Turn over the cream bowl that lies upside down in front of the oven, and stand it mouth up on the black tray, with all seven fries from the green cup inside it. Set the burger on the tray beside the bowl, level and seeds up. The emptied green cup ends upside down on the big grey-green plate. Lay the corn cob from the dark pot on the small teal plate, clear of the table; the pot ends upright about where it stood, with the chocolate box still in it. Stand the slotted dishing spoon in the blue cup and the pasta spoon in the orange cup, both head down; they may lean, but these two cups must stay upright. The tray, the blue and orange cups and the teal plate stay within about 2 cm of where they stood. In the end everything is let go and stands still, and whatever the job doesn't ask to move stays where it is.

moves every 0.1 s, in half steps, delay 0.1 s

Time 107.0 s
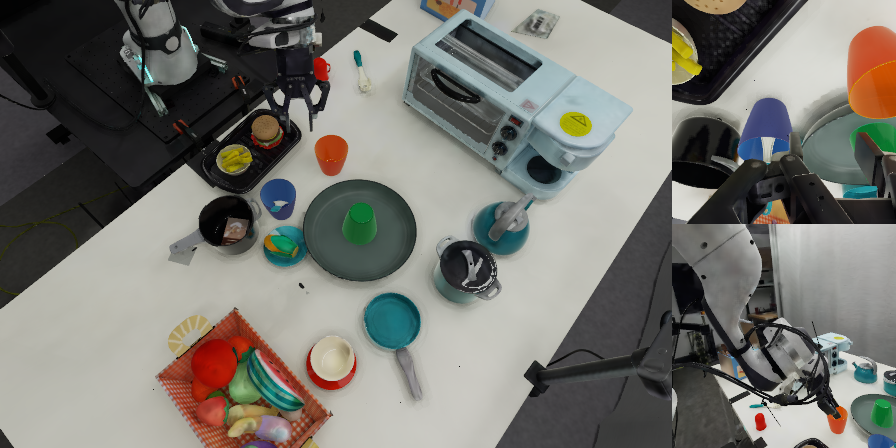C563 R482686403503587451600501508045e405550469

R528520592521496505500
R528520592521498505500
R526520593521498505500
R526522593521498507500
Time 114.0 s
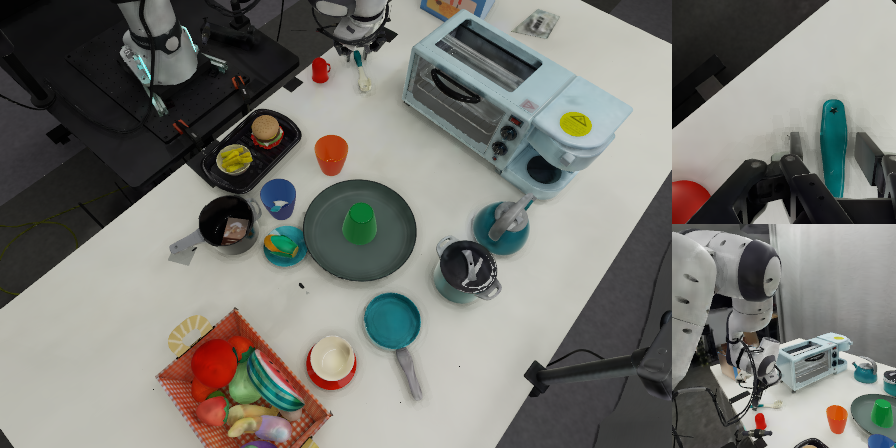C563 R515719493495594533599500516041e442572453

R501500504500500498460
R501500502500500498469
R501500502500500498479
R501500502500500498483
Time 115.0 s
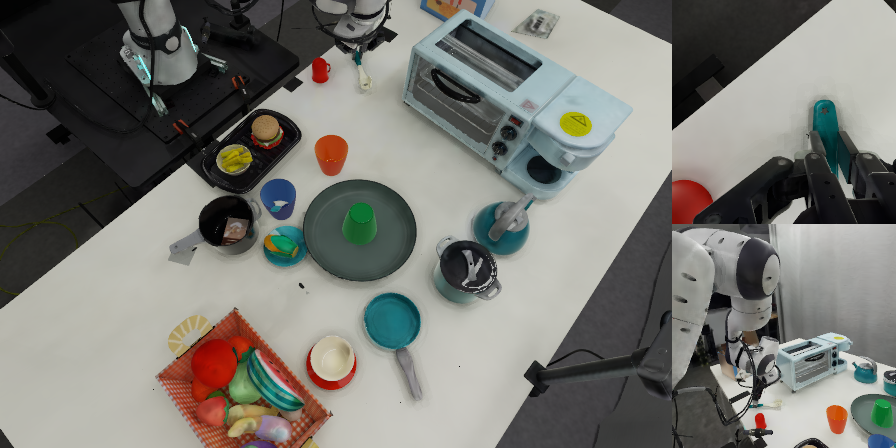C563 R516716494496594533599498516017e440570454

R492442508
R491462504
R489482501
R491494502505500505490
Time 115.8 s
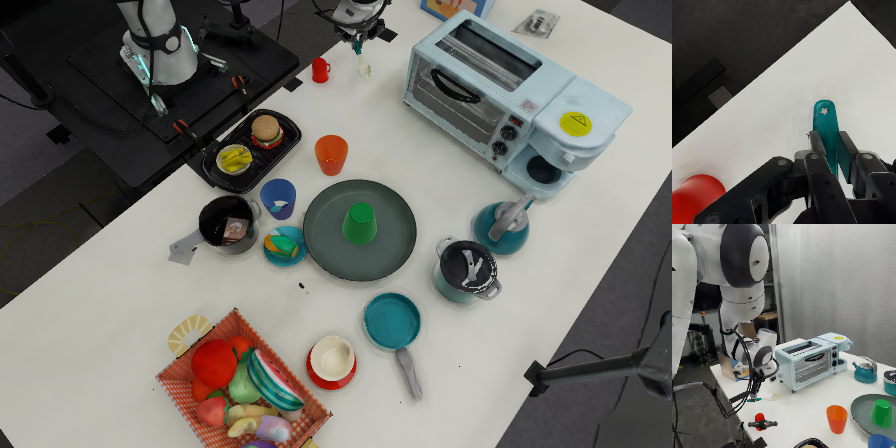C563 R514709494495594533599500515017e436565456

R505496503
R506496500
R506498500
R504500499
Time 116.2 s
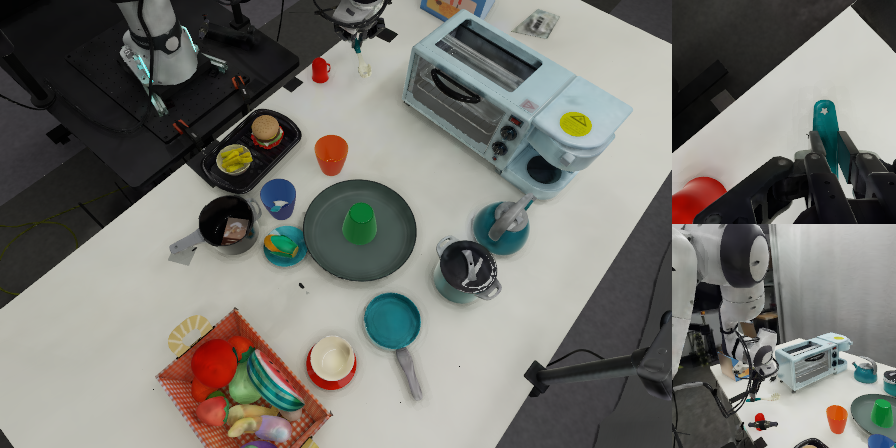C563 R515708495495594534599500515017e436565456

hold
hold
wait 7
R496492476497496497490
R490482450495490497490
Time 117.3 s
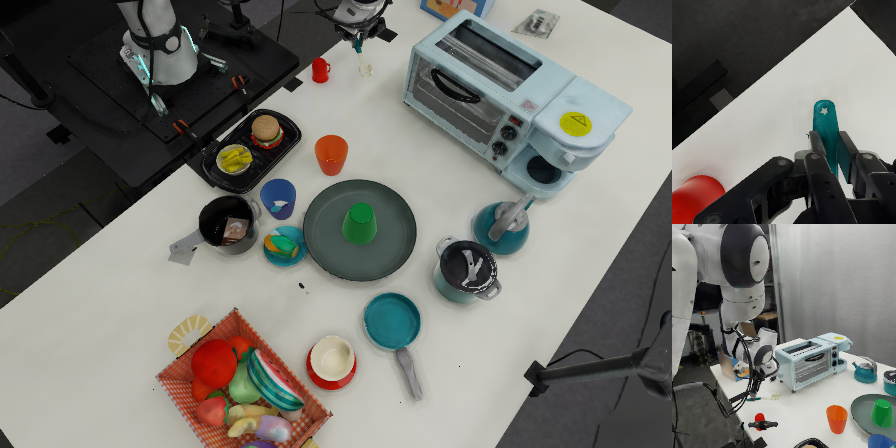C563 R515708494495594534599500516017e435565456

R486472426489486495490
R481462411484482496490
R479456406481476495490
R475454405477472494490
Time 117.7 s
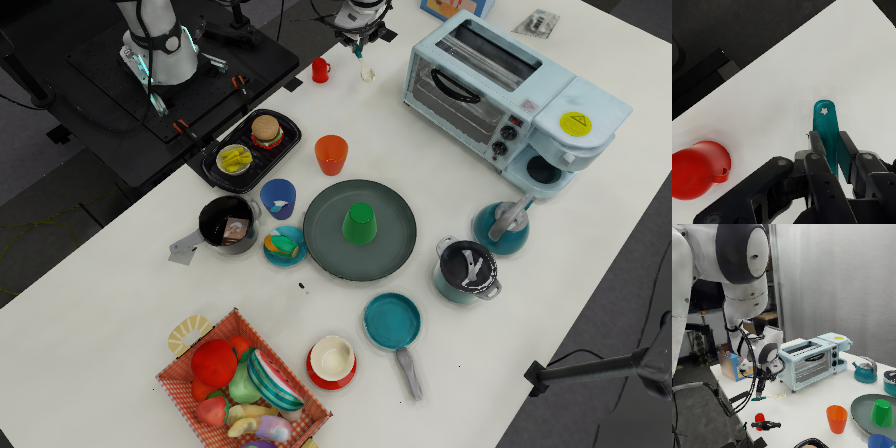C563 R514705485494595531597498523017e432563455

R471454404474468496490
R469456403472466495490
R467458403470462496490
R467458401470460496490
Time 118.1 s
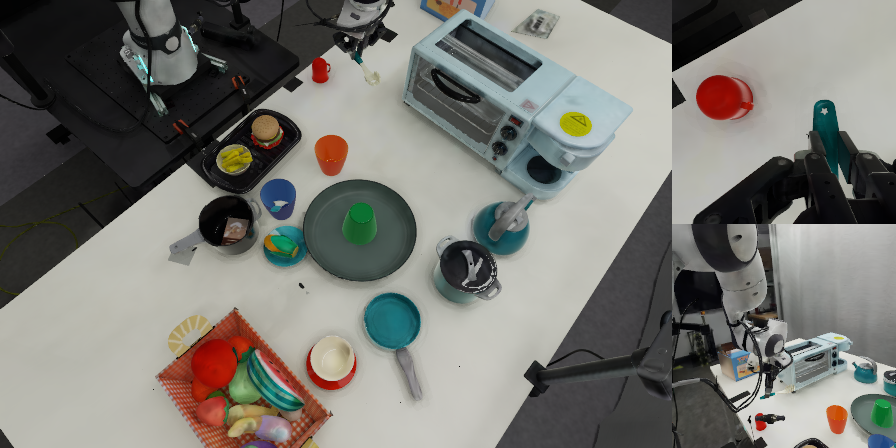C563 R513700472493597522592498538017e427559458

R467460403468456498490
R467458403467454500490
R468460407467452502490
R469460410467452502490
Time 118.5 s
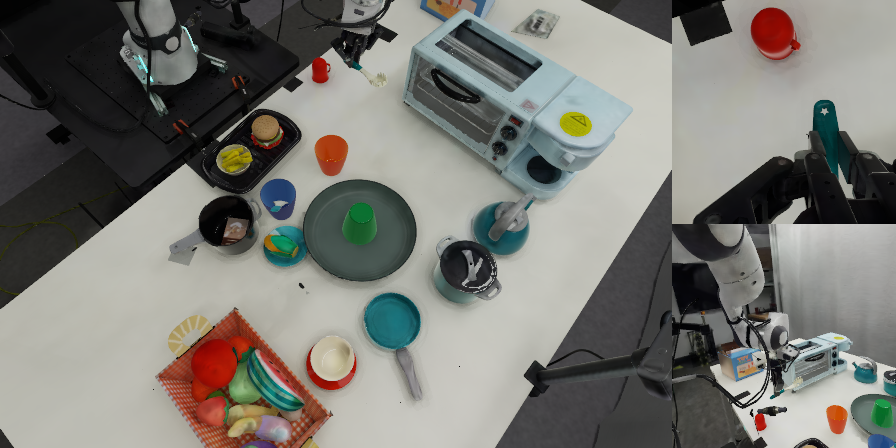C563 R510695461490599509584503555017e423557460

R472460415466452504490
R474462417467450506490
R475462421467450508490
R478462424469450509490
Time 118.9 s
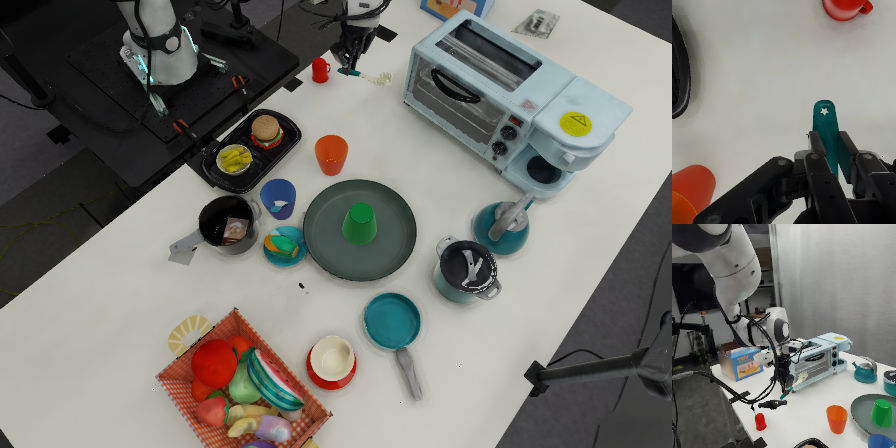C563 R507690448487599491566515574017e420555463

R481462427468450511490
R483464430468450512490
R484464432469450515490
R488464435469450515490
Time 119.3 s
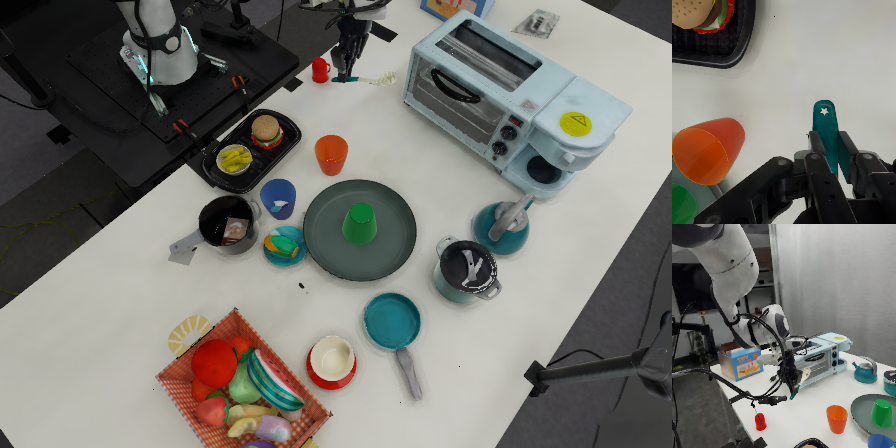C563 R504687438484596475545529584017e418554464

R491464438471452517490
R492464440470452519490
R494464443472452522490
R497464446472452522490
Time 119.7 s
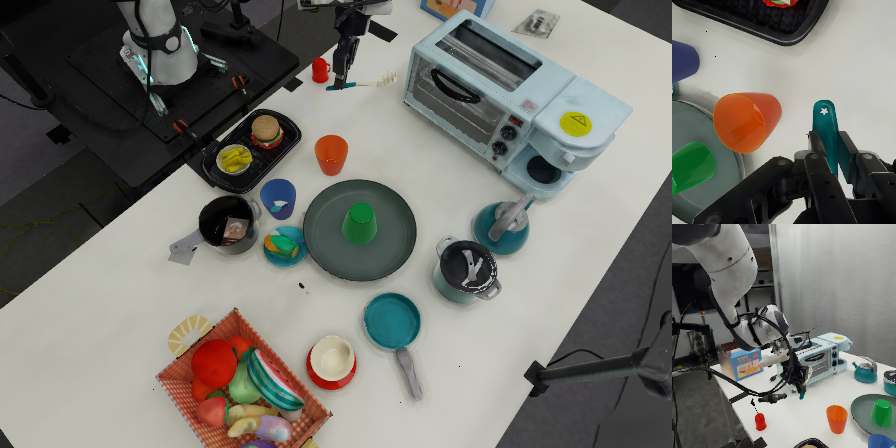C563 R502684430482590460522543588017e418554465

R499464446473454524490
R499464448473454524490
R501466449473456526490
R502468451472456528490
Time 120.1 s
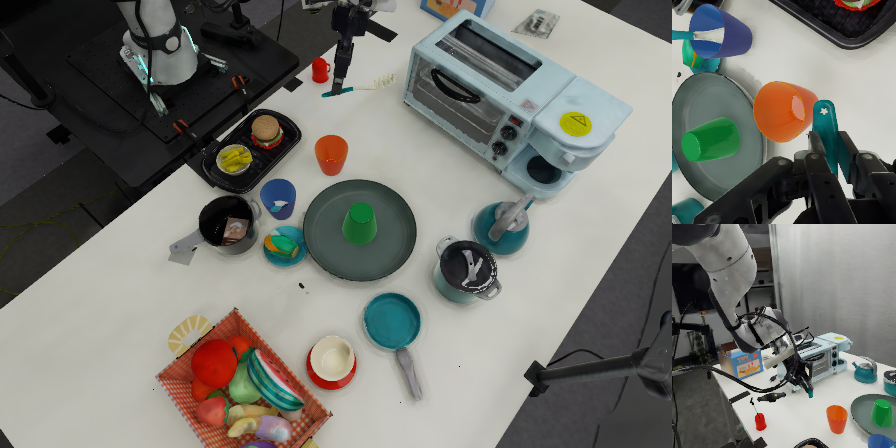C563 R500680423480583448500553585017e418554465

R504468453474456530490
R505472456476458531490
R507476456477460533490
R509480457477460535490
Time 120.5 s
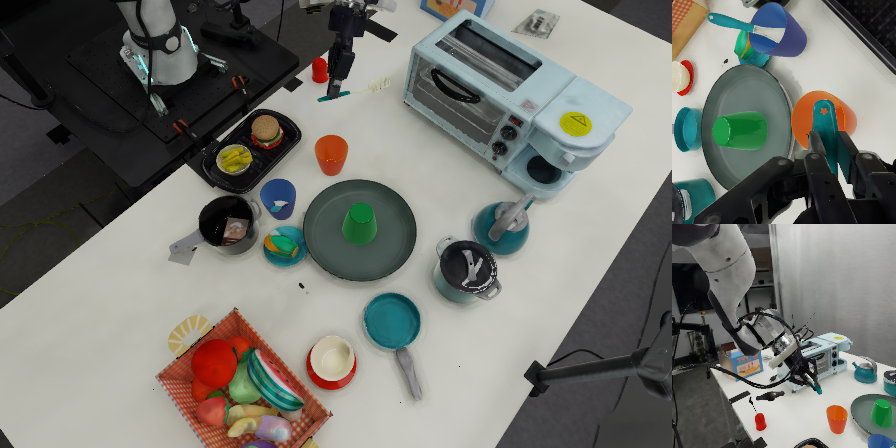C563 R498675415478571433472561574017e419554466

R511482457476462537490
R512484460478462538490
R514484460478464538490
R516484463480466538490
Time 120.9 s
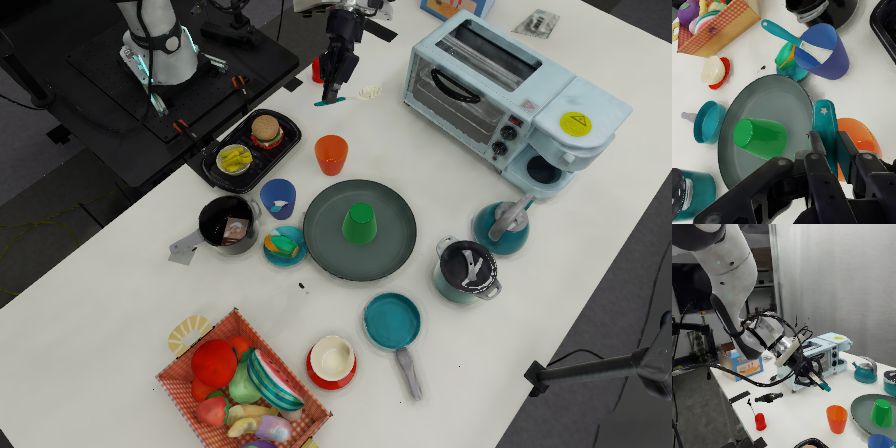C563 R496672408477559423448560561017e421555464

R516482463479468540490
R518484463479468542490
R518484463479470542490
R517486465479472542490
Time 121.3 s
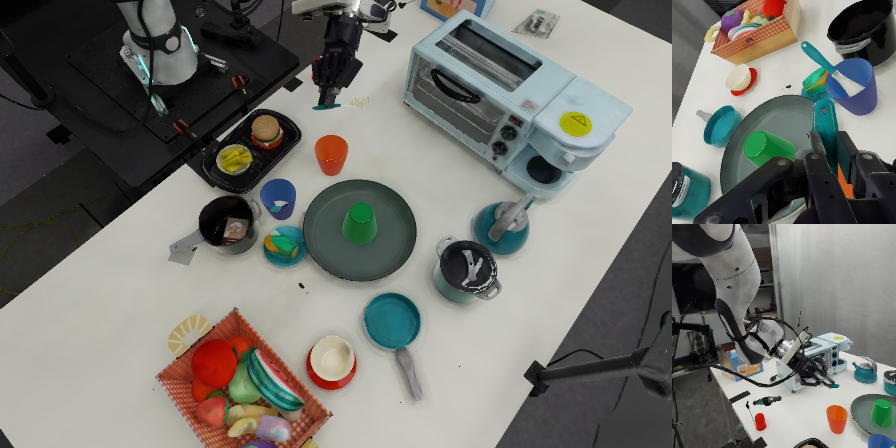C563 R495669402475545414429551547017e424557463

R517488465478474544490
R519488466478474544490
R520488468480476545490
R520490468480478545490
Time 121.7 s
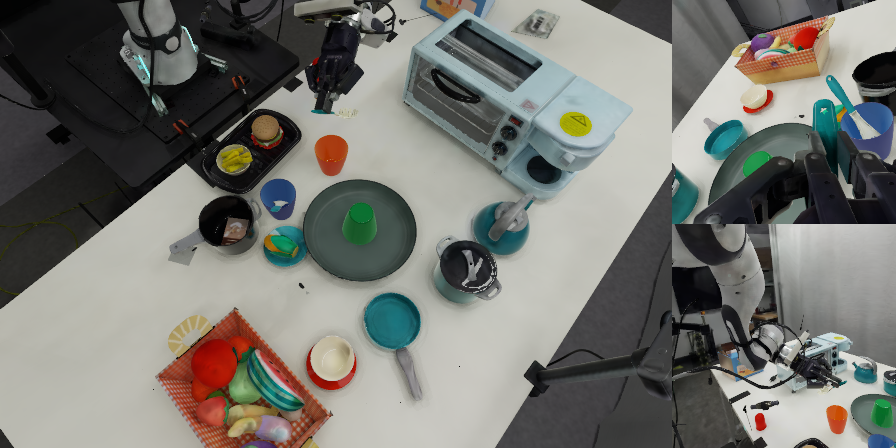C563 R493666396475530408414536536017e428559460

R522488469480480546490
R522490470480480546490
R523494473481482543490
R523498475483484541490
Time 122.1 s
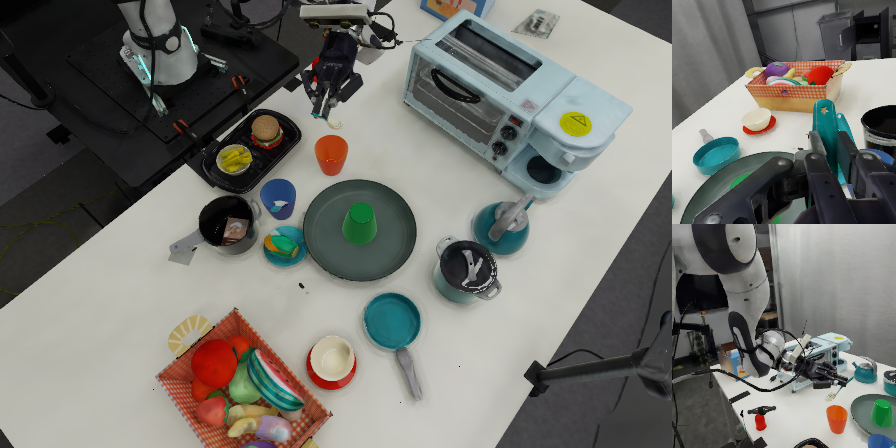C563 R492664391475515404405517528017e432562458

R523504481486486531490
R526510486489488526490
R527516492492490515490
R530522497496490509490
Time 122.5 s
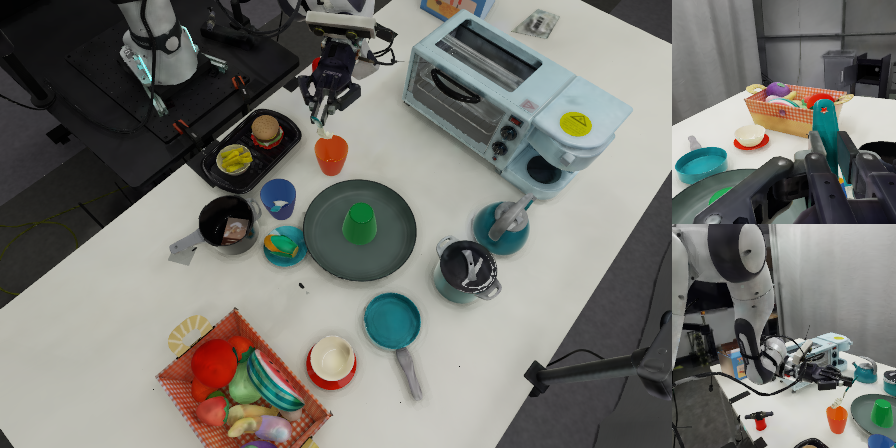C563 R491664388475506403403503525017e436565456

R529526499497490503490
R529528501498490501490
R528532503498490500490
R528534503499490498490
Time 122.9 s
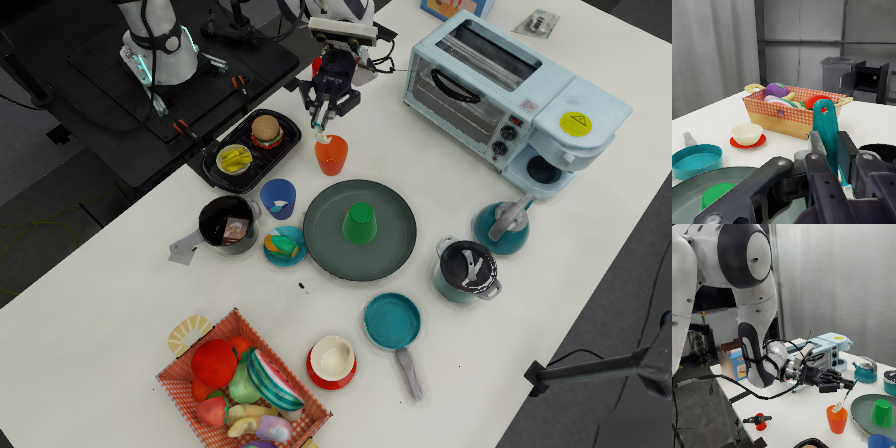C563 R491667387475504403403500525017e438568455

R528540503497490495490
R528542503497490495490
R526550503498490493490
R526554503498492493490
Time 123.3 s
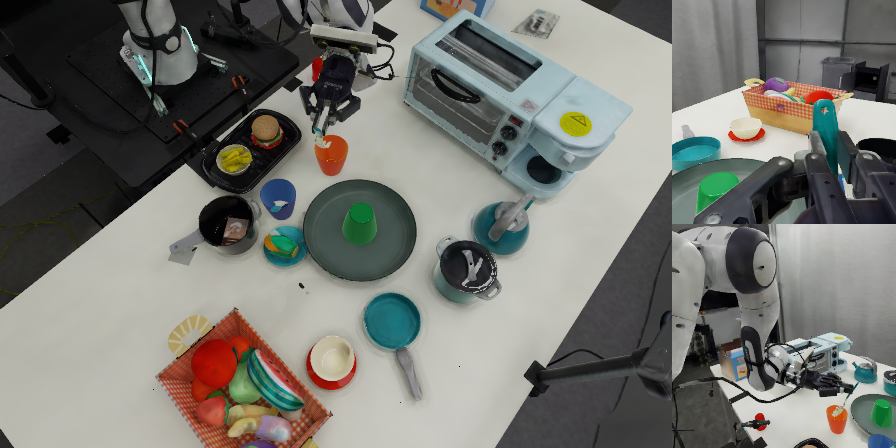C563 R492672387475504403403498525017e441571454

R526558503496492491490
R526558503496492491490
R526544503496490491490
R526542503496490493490
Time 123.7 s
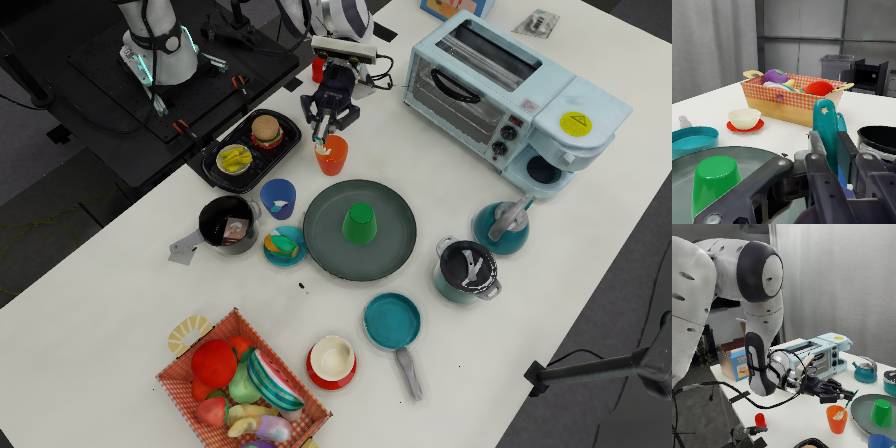C563 R492679387475504403403498525017e445574452

R526536503496490491490
R526534504498490491490
R526532504498490491490
R524532504498490491490
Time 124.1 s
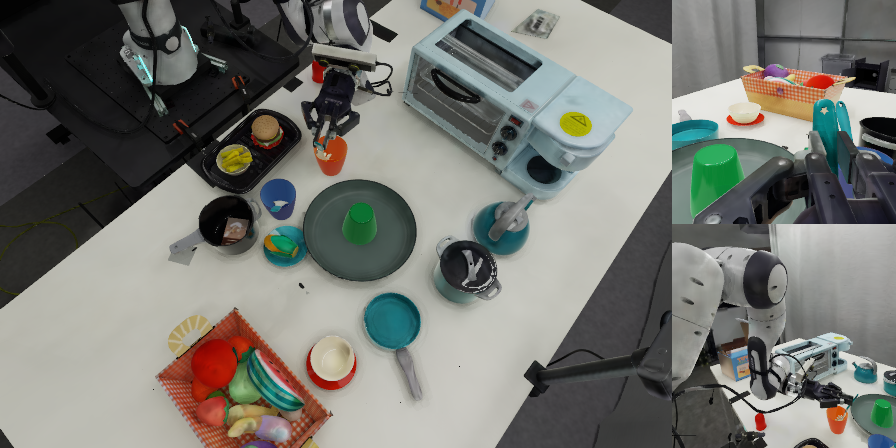C563 R492682387475504403403498525017e447577451

R524530504496490491490
R524530504496490491490
R524530504496490491490
R524526504498490491490
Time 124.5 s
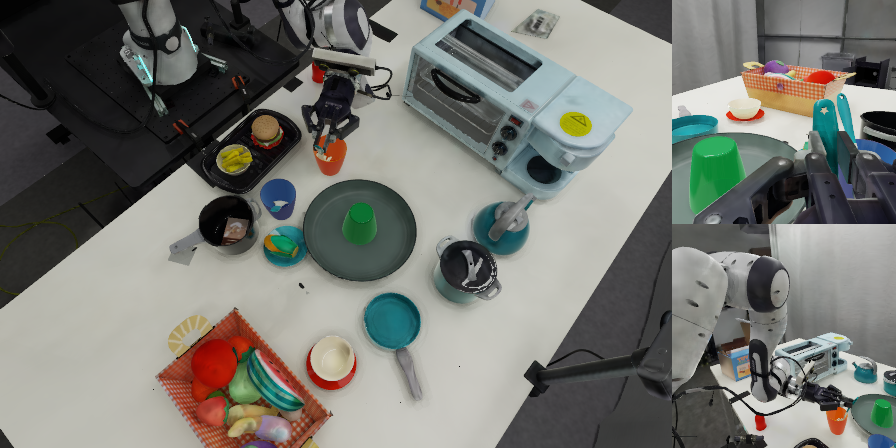C563 R492685387475504403403498525017e448579450

R524520504498490491490
R524514504498490491490
R524510504498490491490
R524510504496490491490
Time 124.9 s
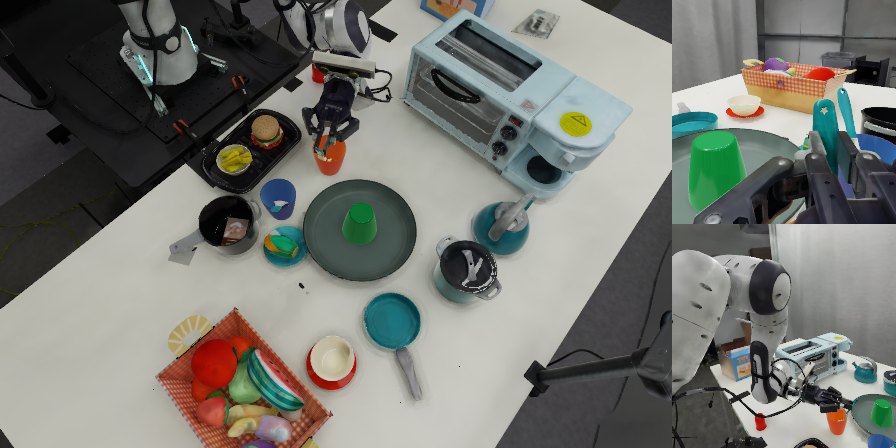C563 R492686387475504403403499525017e449581450

R519510505498492493490
R514510503499494496490
R508508500
R502504499
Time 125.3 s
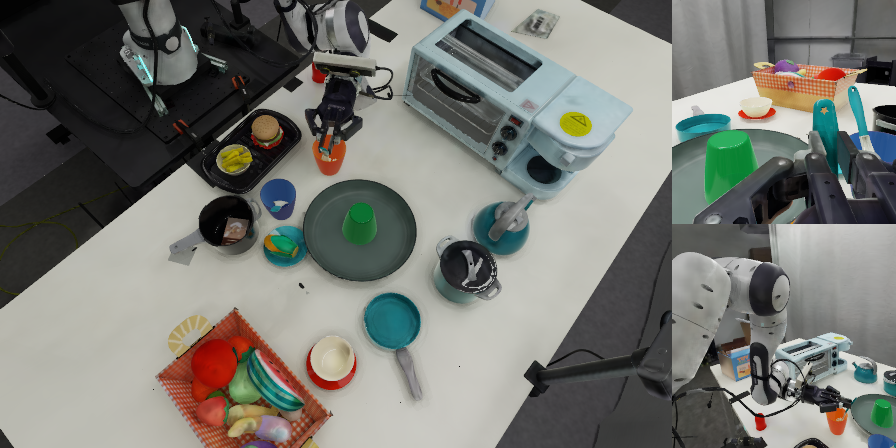C563 R495687388479503402402502521017e450581451

R501502496
hold
hold
R500500500502500500540
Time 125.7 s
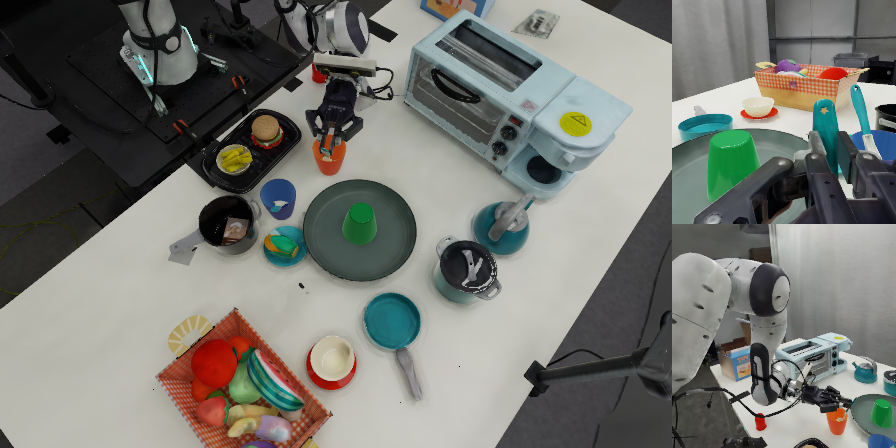C563 R495688388479503402402502521017e451582451

R498498500502500500540
R498494500502500500540
R498492500502500500533
R498490500502502500524
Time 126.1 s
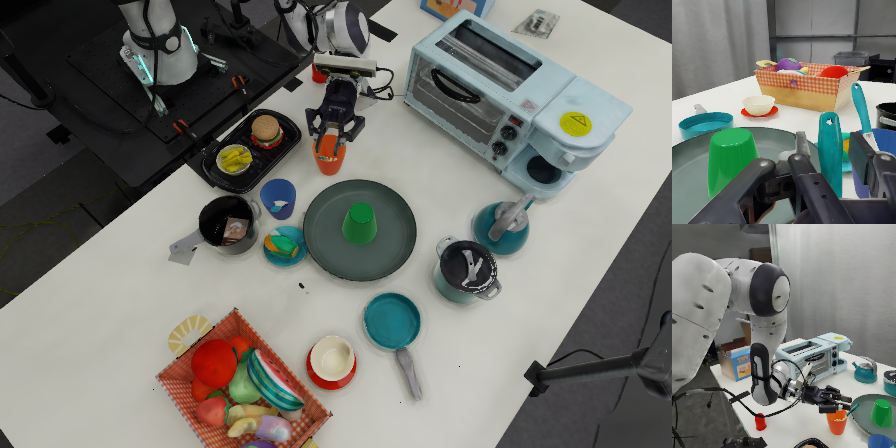C563 R495688388479503402402502521046e451582451

R498488500502502500514
R501494521
R505498545
R508496564
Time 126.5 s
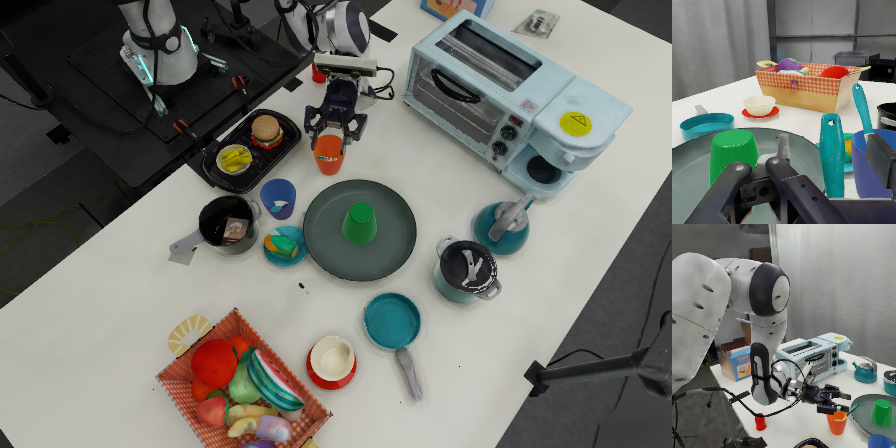C563 R496688388480504402402503520060e451581452

R507492576
R501488560
R498474549498504501500
R494460540497506503500
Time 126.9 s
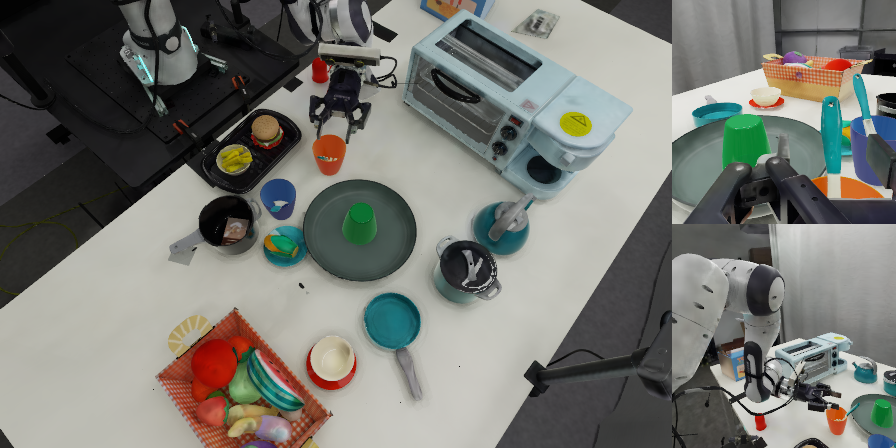C563 R499688397482506402402503518060e452581455

R490442531498508501500
R487426526497508503500
R487434519497506503500
R484448514499504506500
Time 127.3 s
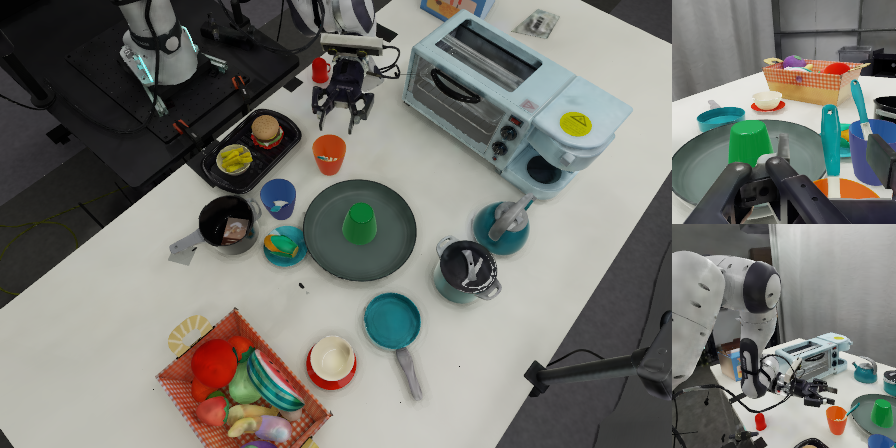C563 R500683400481505402402505520060e451579456

R478466513498504508500
R476478513498504508500
R478484513498504508500
R478484513499504506500
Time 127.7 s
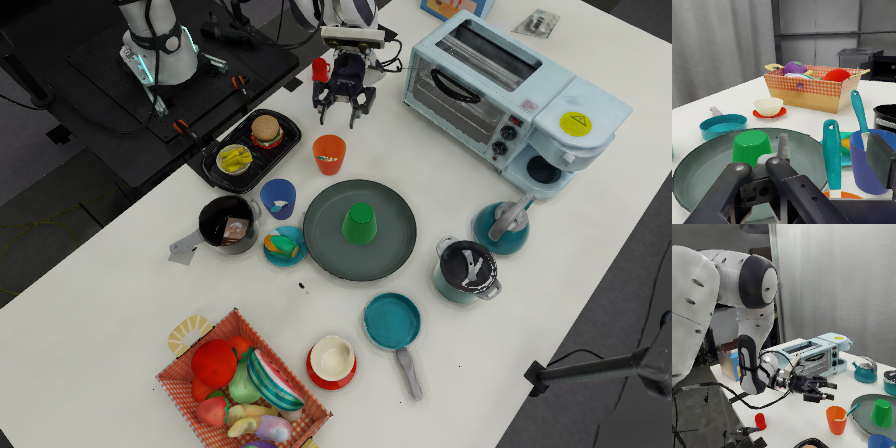C563 R500680400481505402402504520060e449577457

R482484512499504506500
R490486508
R495490503
R498494500
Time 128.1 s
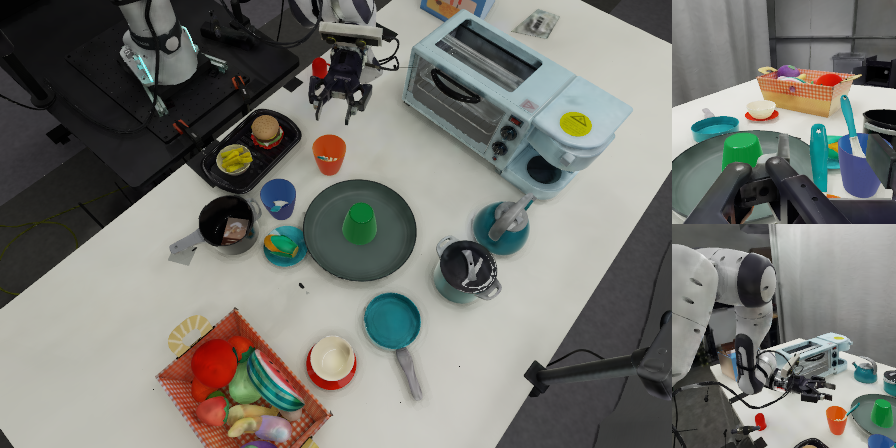C563 R498678401479504402402502521060e449576458

hold
hold
hold
hold
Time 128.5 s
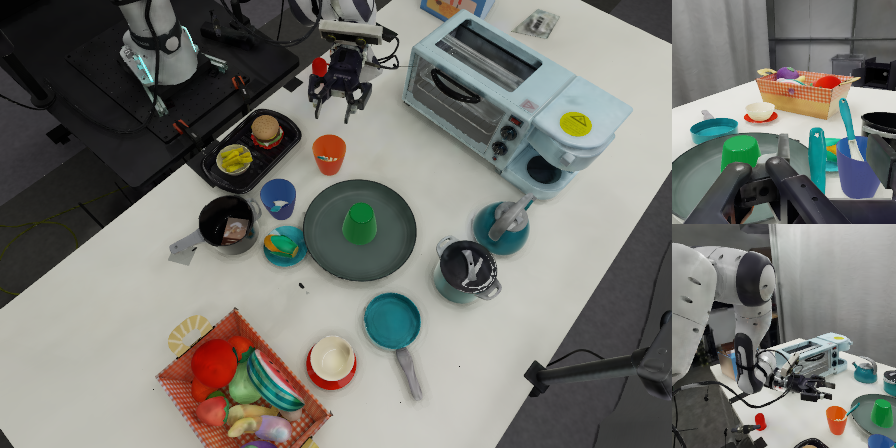C563 R498678401479504402402502521060e448576458

hold
hold
hold
hold
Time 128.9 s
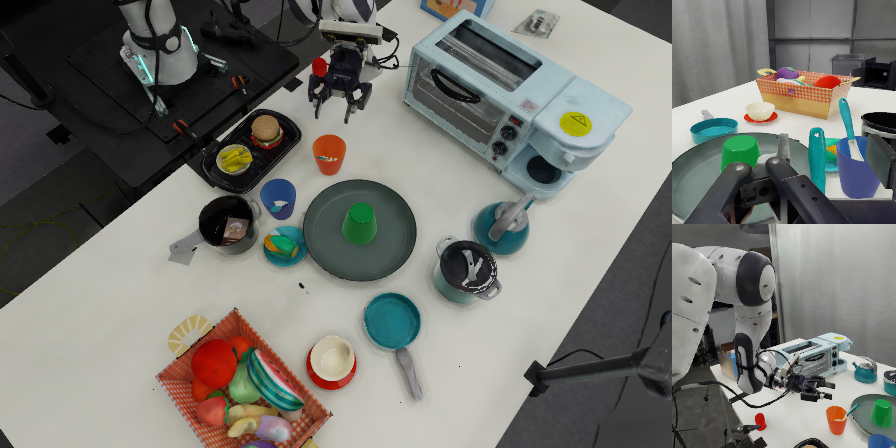C563 R498678401479504402402502521060e448576458

hold
hold
hold
hold
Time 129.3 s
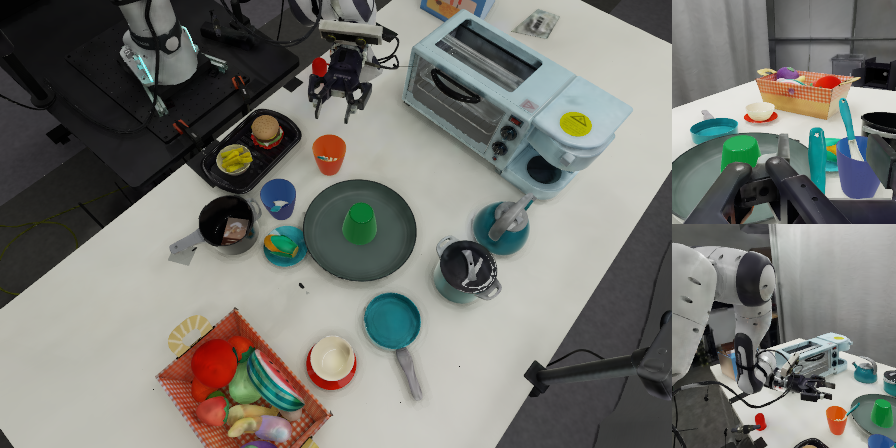C563 R498678401479504402402502521060e448576458

hold
hold
hold
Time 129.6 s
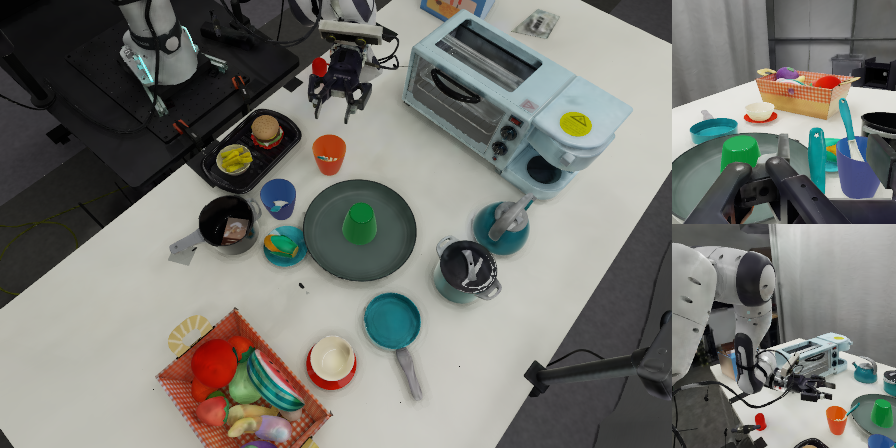C563 R498678401479504402402502521060e448576458

R502504500
R502504500
R502504500
R502504500
done
